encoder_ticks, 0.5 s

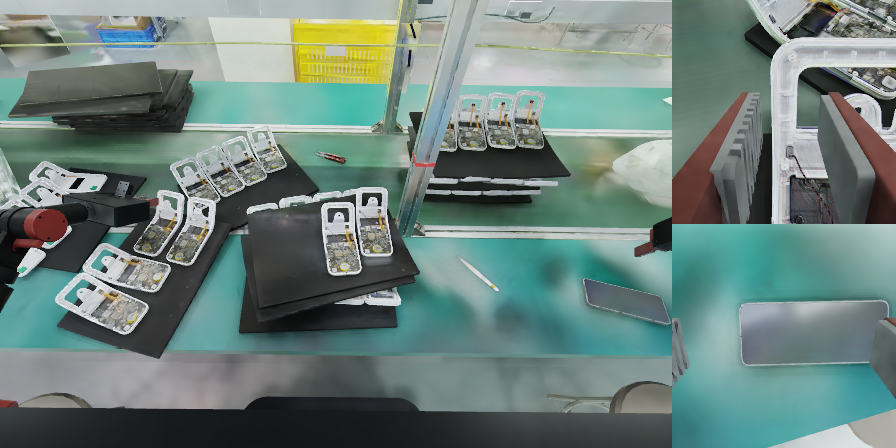R joints 129 -48 -68 -87 25 119 -9, 448 -643 175, 30 -10 -95, -30 -95 1, 70. L joints -101 -66 96 -94 -36 51 10, 652 473 87, 75 -24 -62, -27 -96 4, 21. Torso joints 520. Base. Head 0 52. Camera 108 -1 697, 62 0 -79, 1 -100 1
3513,1500,1273,1063,2333,3404,1947,70,903,1297,3142,980,1644,2629,2162,21,520,0,0,2048,2048,2634

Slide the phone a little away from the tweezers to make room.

3411,1451,1282,1159,2321,3214,1914,65,993,1380,3044,756,1590,2763,2090,21,520,0,0,2048,2048,2634
